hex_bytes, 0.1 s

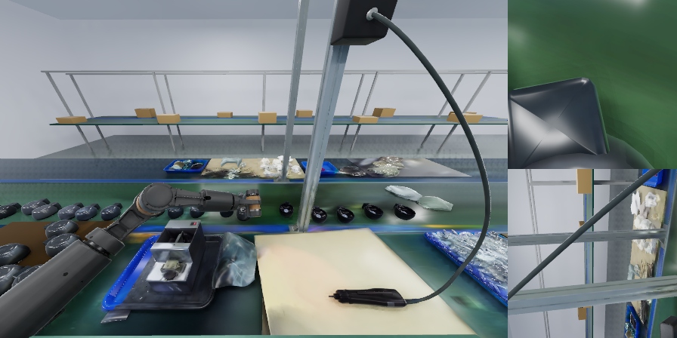R 495 107 106, 0 15 99, 0 99 -15, 72. L -71 549 604, -23 76 60, 93 0 37, 66. Base. Camera 597, 0 47 88, 100 0 0

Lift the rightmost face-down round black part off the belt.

800800800800800800000811808834800800800194800800800
